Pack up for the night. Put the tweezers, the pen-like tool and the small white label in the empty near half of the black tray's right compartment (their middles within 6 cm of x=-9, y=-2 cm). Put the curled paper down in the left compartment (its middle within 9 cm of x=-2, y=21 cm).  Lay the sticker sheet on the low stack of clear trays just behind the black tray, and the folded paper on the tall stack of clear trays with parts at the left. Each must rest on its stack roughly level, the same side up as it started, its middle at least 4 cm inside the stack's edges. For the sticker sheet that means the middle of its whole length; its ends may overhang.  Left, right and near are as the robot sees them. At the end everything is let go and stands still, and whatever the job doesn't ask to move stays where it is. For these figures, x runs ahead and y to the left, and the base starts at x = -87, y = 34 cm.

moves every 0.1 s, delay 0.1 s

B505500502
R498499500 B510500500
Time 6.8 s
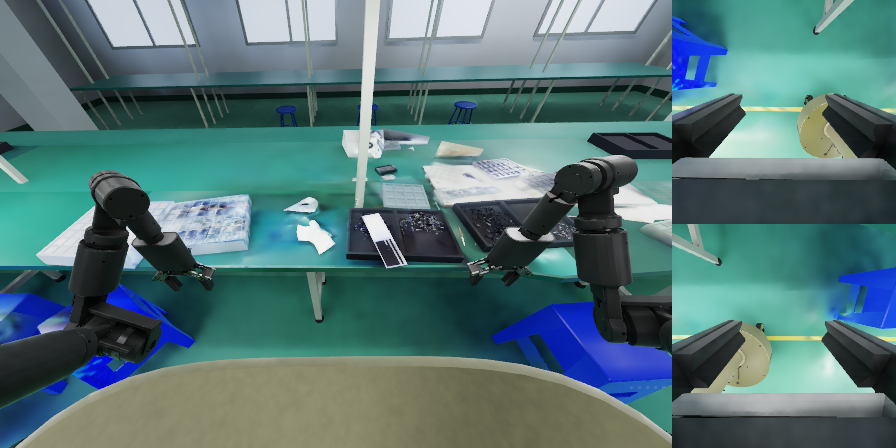C543 R606642340499600502600501498079e631605298 L399642341502600498600498499079e381608301 E500543

R498499500 B515500500
B518500500
B519500500
B519500499
B519500499
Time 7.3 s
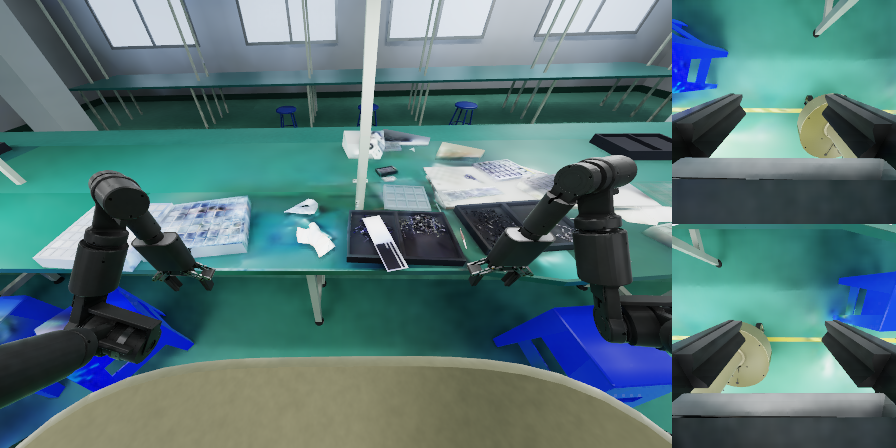C543 R603645340499600502600501499079e628609297 L396645339502600498600498500079e378611298 E500543

B519500499
B519500499
B519500499
B519500500
B519500499
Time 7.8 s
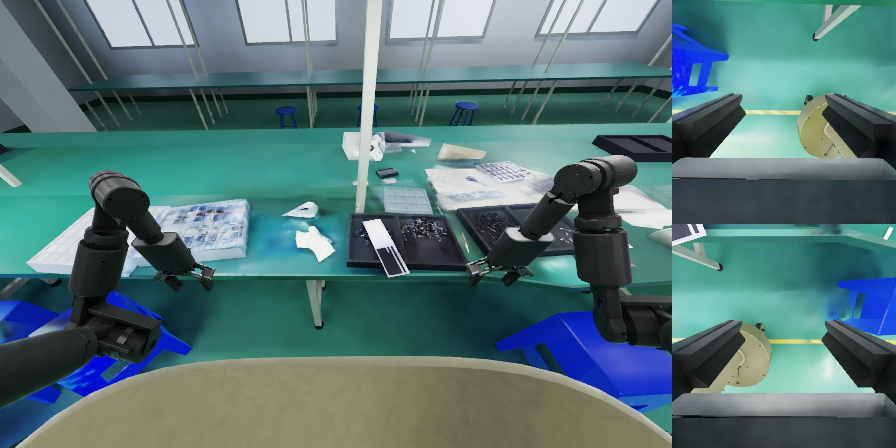C542 R601642341499600502600501497079e626605298 L395642342502600498600498499079e376608302 E500543

B519500499
B519500499
B519500499
B519500499
B519500499
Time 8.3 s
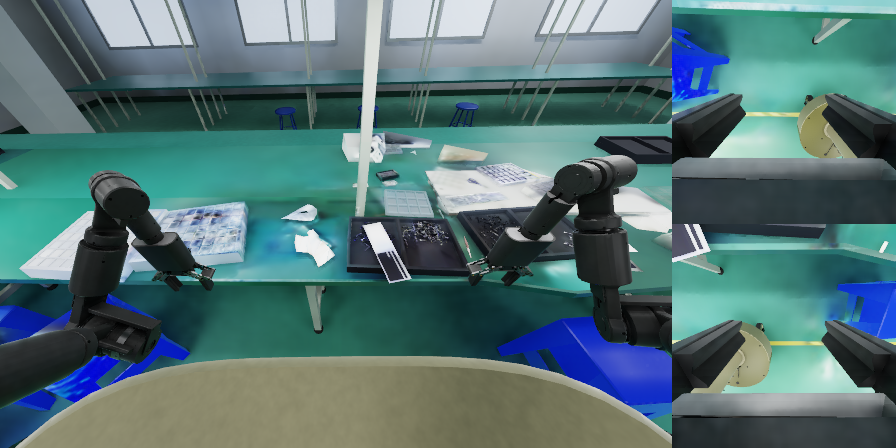C543 R603645339499600502600501498079e628609296 L396645339502600498600498499079e378611298 E500543

B519500499
B519500499
B519500499
B519500499
B519500499
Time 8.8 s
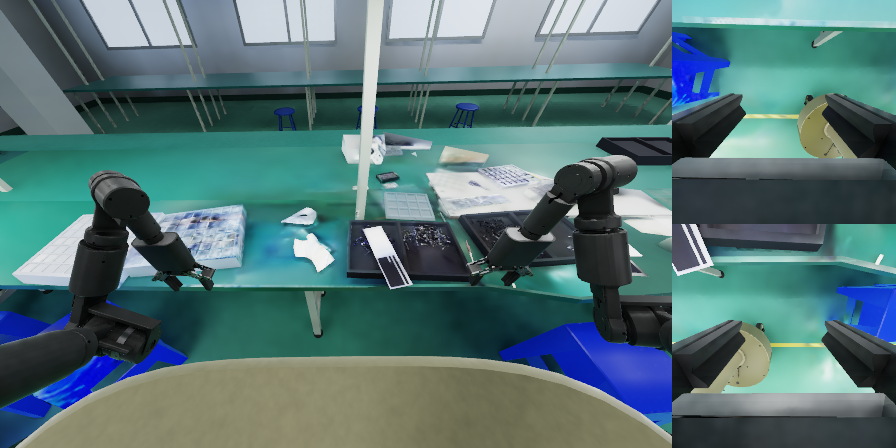C543 R603644340499600502600501498079e629607297 L397644339502600498600498499079e379609299 E500543

B519500499
B519500499
B519500499
B519500499
B519500499
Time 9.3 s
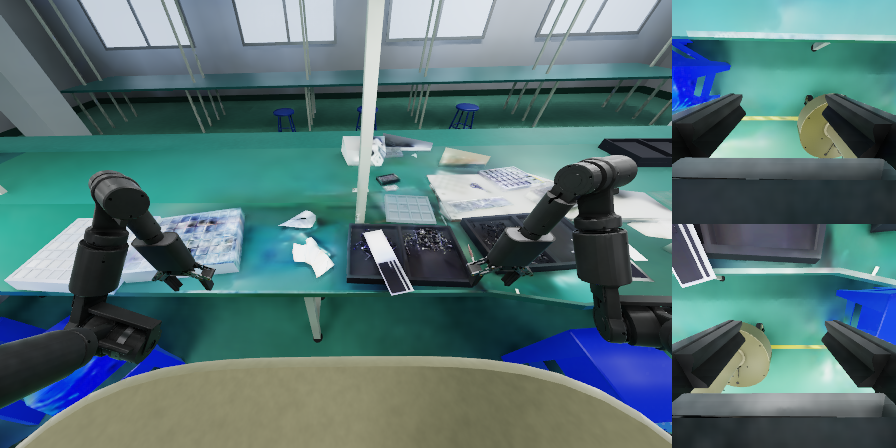C543 R604645338499600502600501499079e629609295 L397645336502600498600498500079e380611296 E500543

B519500499
B519500499
B519500499
B519500499
B519499499
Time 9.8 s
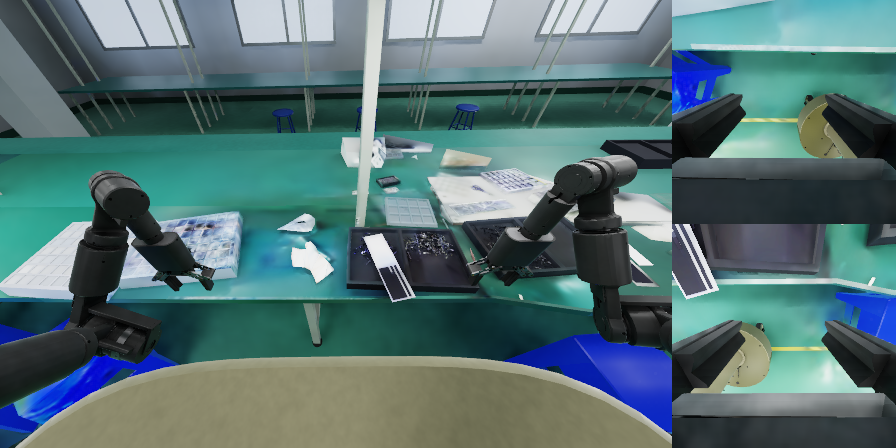C543 R602644337499600502600501498079e627608294 L395644338502600498600498499079e377610297 E500543

B519499499
B519499499
B519499499
B519500499
B519500499
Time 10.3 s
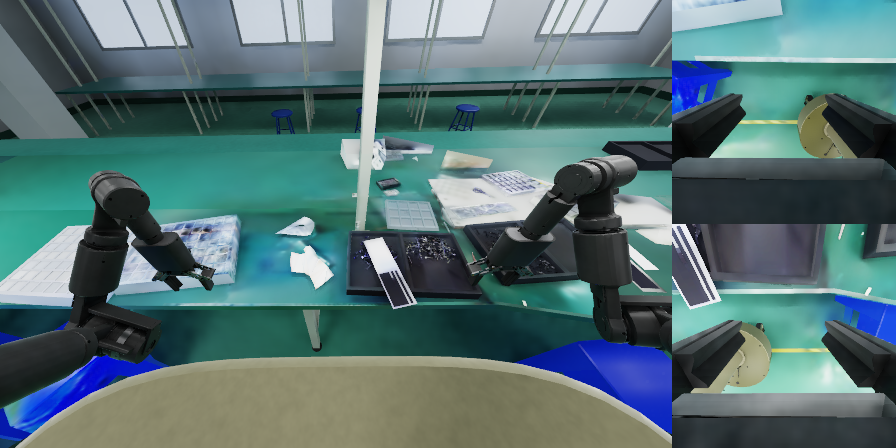C543 R603645336499600502600501498079e628609293 L397645337502600498600498499079e379611297 E500543

B519499499
B519499499
B519499499
B519499499
B519500499
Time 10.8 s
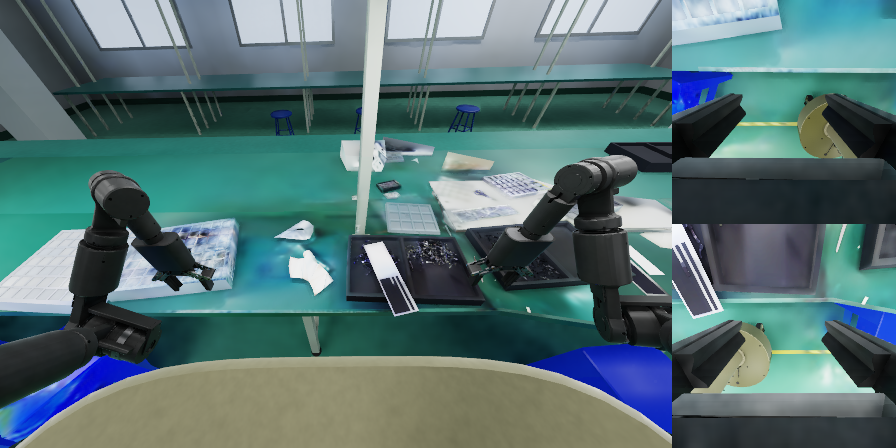C543 R602644336499600502600501497079e627608292 L396644338502600498600498498079e377610298 E500543

B519500499
B519499499
B519499499
B519499499
B519499499
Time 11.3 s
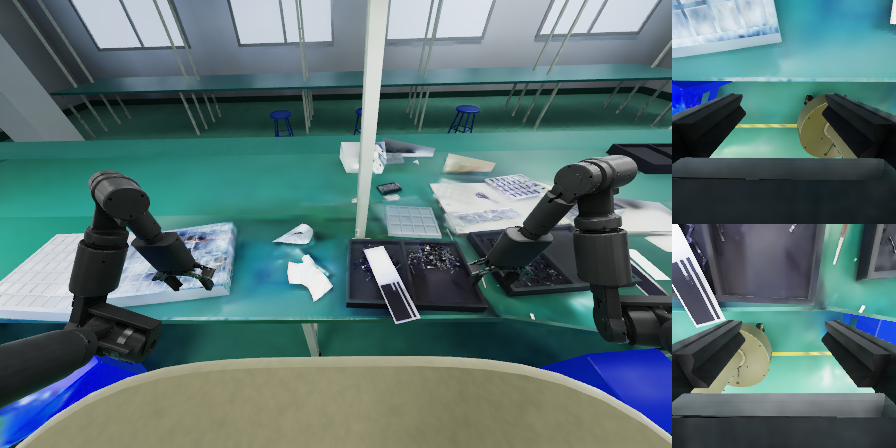C543 R602646337499600502600501499079e627610295 L395646335502600498600498500079e378612294 E500543

B519499499
B519499499
B519500499
B519500499
B519500499
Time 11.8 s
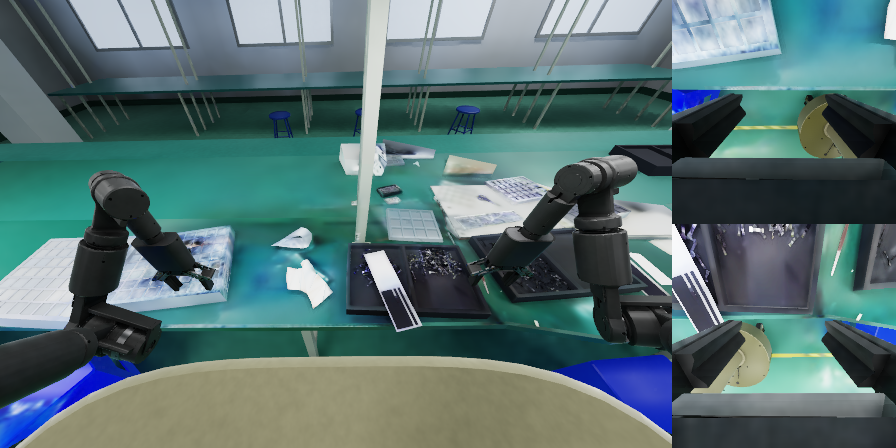C543 R603645340499600502600501497079e627609297 L396645343502600498600498498079e378611303 E500543

B519499499
B519499499
B519499499
B519499499
B519499499
